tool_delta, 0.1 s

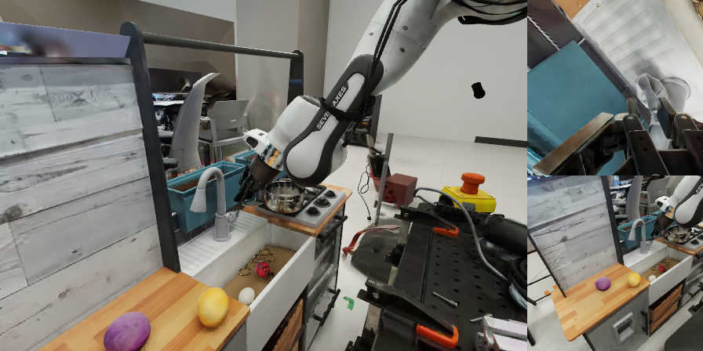R -66 336 708, -52 82 24, 24 41 -88, 25. Camera 542, 0 34 94, 100 0 0

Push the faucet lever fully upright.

R496486508499501500501
